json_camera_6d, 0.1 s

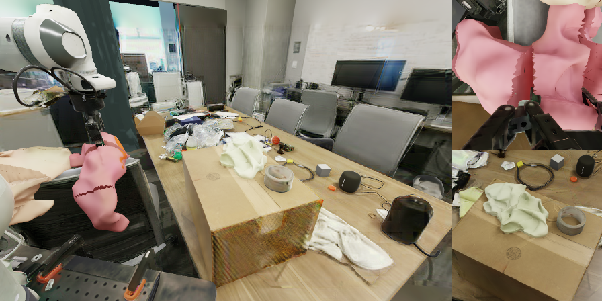R -387 -15 585, -1 89 45, -47 -40 79, 47. Camera 643, 1 -89 -45
{"arm": {"position": [-0.387, -0.015, 0.585], "rotation": [-0.882, 0.206, -0.423, -0.471, -0.402, 0.785], "gripper": 0.047}}

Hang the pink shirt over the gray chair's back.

{"arm": {"position": [-0.385, -0.013, 0.584], "rotation": [-0.882, 0.205, -0.424, -0.471, -0.399, 0.787], "gripper": 0.015}}
